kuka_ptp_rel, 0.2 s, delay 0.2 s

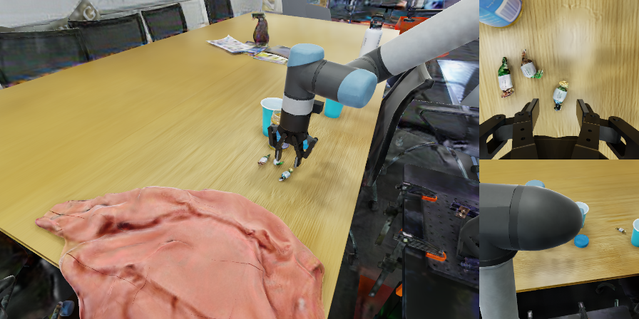R joints -186 -74 117 -132 -90 80, 514 82 67, 0 0 -100, -100 -8 0, 46. Camera 253 687 536, 46 -66 -60, -80 -60 4

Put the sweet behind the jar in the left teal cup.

PTP_REL {A1 0.00, A2 0.04, A3 -0.04, A4 -0.06, A5 0.00, A6 0.00}
